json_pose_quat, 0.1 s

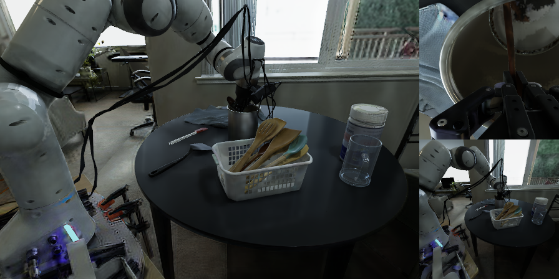R 760 78 118, 19 33 -92, -98 -2 -21, 10. Camera -1 -569 499, 59 67 -46, 74 -68 -3
{"arm": {"position": [0.760, 0.078, 0.118], "rotation": [0.190, -0.712, 0.675, 0.046], "gripper": 0.010}}

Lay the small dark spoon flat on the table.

{"arm": {"position": [0.759, 0.077, 0.123], "rotation": [0.190, -0.708, 0.678, 0.048], "gripper": 0.000}}
